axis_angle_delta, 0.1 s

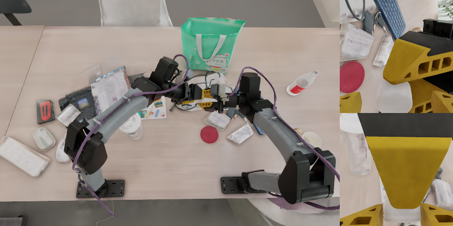R 316 -115 210, 17 95 -26, 98 -13 16, 27. L 319 -96 218, -4 -87 -50, -20 -48 85, 55. Camera 4 21 850, 37 -2 -93, -3 -100 1

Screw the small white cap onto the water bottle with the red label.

right position: 0.0 0.0 0.0; rotation: 0.14 -0.99 0.02 0.1; gripper: 1.7
left position: 0.0 0.0 0.0; gripper: 4.8
